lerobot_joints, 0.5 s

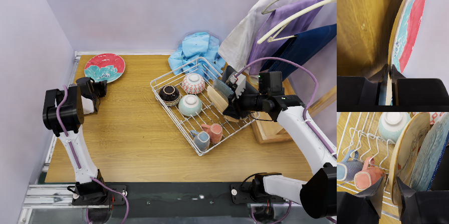R joints 5 71 55 -36 -36 -32, 289 -191 164, 43 64 -64, 78 -62 -9, 21. L joints 11 126 58 42 5 -88, 538 363 23, 89 9 -44, 44 4 90, 6. Camera -111 42 853, 49 -1 -87, -1 -100 0
{"right_j1.pos": 5.3, "right_j2.pos": 71.2, "right_j3.pos": 54.8, "right_j4.pos": -36.4, "right_j5.pos": -36.2, "right_j6.pos": -32.1, "right_grip.pos": 24, "left_j1.pos": 11.2, "left_j2.pos": 126.0, "left_j3.pos": 58.3, "left_j4.pos": 42.0, "left_j5.pos": 4.5, "left_j6.pos": -88.1, "left_grip.pos": 7}

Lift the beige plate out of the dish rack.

{"right_j1.pos": 5.3, "right_j2.pos": 71.3, "right_j3.pos": 54.8, "right_j4.pos": -36.1, "right_j5.pos": -36.1, "right_j6.pos": -32.1, "right_grip.pos": 24, "left_j1.pos": 11.2, "left_j2.pos": 125.9, "left_j3.pos": 58.3, "left_j4.pos": 40.5, "left_j5.pos": 4.5, "left_j6.pos": -88.1, "left_grip.pos": 0}
